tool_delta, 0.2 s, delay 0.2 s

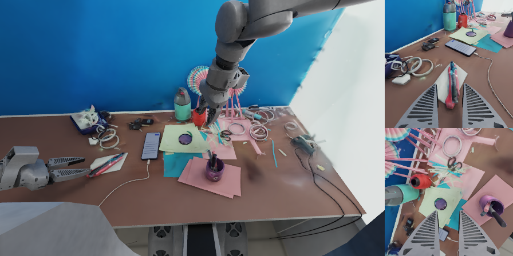R 47 412 432, -16 97 18, 43 23 -87, 49. L -431 551 304, 52 66 54, 70 2 -71, 58. Base. Head 0 48. Camera 627, 0 74 68, 100 0 0

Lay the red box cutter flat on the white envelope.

R500500500500500500501 L509504457499499499502 B500500500
